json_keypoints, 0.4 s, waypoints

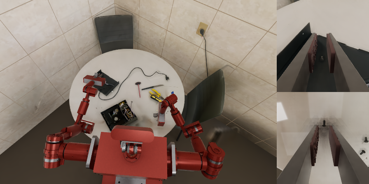R 348 -179 17, 0 0 -100, 100 -1 0, 14. L 719 361 69, 85 -11 -52, -13 -99 0, 13. Camera -119 -17 1225, 51 2 -86, 7 -100 3
{"right": {"points": [347.2, -178.6, 137.2, 330.6, -178.4, 17.1, 364.7, -178.9, 17.3]}, "left": {"points": [616.9, 374.1, 131.1, 716.3, 344.3, 68.8, 720.7, 376.7, 68.7]}}

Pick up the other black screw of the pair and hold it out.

{"right": {"points": [347.8, -177.6, 133.1, 331.0, -177.4, 13.0, 365.6, -177.9, 13.2]}, "left": {"points": [615.1, 374.1, 125.9, 714.3, 345.2, 62.8, 718.3, 376.1, 62.7]}}
